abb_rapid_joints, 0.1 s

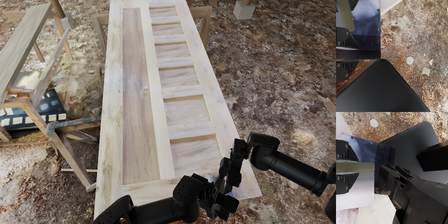R joints -64 -52 86 -85 -6 -27 89, 336 -195 39, -44 14 -89, 47 88 -9, 20. L joints -51 13 -81 -102 -16 43 -77, 256 -144 25, -24 -30 -92, -77 64 -1, 20. Camera 217 75 943, 54 -7 -84, -14 -99 0
T_ROB_R: MoveAbsJ [-64.1,-51.8,85.9,-85.1,-6.2,-26.9,89.2], vmax, fine, tool0;
T_ROB_R: g_MoveTo 19.9;
T_ROB_L: MoveAbsJ [-51.0,12.9,-81.0,-101.9,-15.6,43.3,-77.2], vmax, fine, tool0;
T_ROB_L: g_MoveTo 19.7;

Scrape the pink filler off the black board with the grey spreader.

T_ROB_R: MoveAbsJ [-64.3,-52.4,85.9,-85.8,-6.3,-26.8,89.3], vmax, fine, tool0;
T_ROB_R: g_MoveTo 0.0;
T_ROB_L: MoveAbsJ [-51.1,12.9,-81.1,-101.9,-15.5,43.4,-77.1], vmax, fine, tool0;
T_ROB_L: g_MoveTo 0.0;
